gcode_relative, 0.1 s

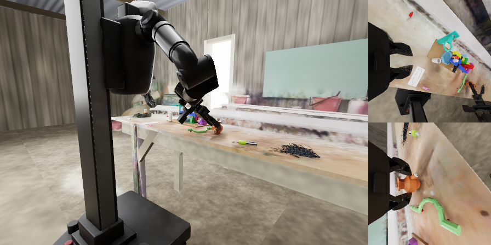R 349 -330 37, 59 -39 -70, 55 83 0, 58. L 416 294 116, 11 -51 -85, -95 -30 5, 32. Camera -577 -840 258, 76 62 -18, 63 -77 0

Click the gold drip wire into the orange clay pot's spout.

T1 G91 G1 X-0.4 Y0.0 Z5.6 A0.1 B0.1 C0.0 S44.2
T2 G91 G1 X0.0 Y0.0 Z0.0 A0.0 B0.0 C0.0 S31.0
